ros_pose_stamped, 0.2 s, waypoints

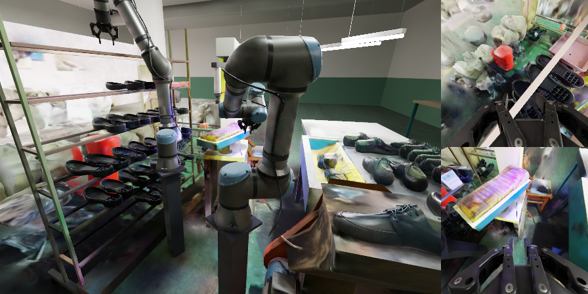R 396 30 203, 33 47 -82, 82 -57 1, 28. L -161 678 700, 7 46 -89, 94 -32 -8, 66. Camera -449 -805 523, 57 75 -33, 79 -61 0
right_pose: {position: {x: 0.3962, y: 0.0296, z: 0.2035}, orientation: {x: -0.844, y: -0.443, z: -0.268, w: 0.137}}
right_gripper: {position: 0.0281}
left_pose: {position: {x: -0.1609, y: 0.6783, z: 0.6998}, orientation: {x: -0.794, y: -0.559, z: -0.167, w: 0.171}}
left_gripper: {position: 0.0660}

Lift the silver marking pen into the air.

right_pose: {position: {x: 0.3961, y: 0.0297, z: 0.2030}, orientation: {x: -0.844, y: -0.443, z: -0.268, w: 0.137}}
right_gripper: {position: 0.0283}
left_pose: {position: {x: -0.1608, y: 0.6784, z: 0.6997}, orientation: {x: -0.794, y: -0.559, z: -0.167, w: 0.171}}
left_gripper: {position: 0.0662}
